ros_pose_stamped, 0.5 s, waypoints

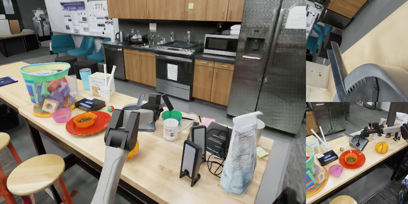R 632 198 89, 80 53 -27, 2 -48 -87, 32. Camera -201 -324 612, 79 44 -44, 47 -88 -3
pose: {position: {x: 0.6320, y: 0.1978, z: 0.0887}, orientation: {x: -0.768, y: 0.219, z: -0.391, w: 0.458}}
gripper: {position: 0.0322}

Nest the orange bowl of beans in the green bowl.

pose: {position: {x: 0.5474, y: 0.2830, z: 0.1453}, orientation: {x: -0.783, y: -0.048, z: -0.475, w: 0.398}}
gripper: {position: 0.0318}
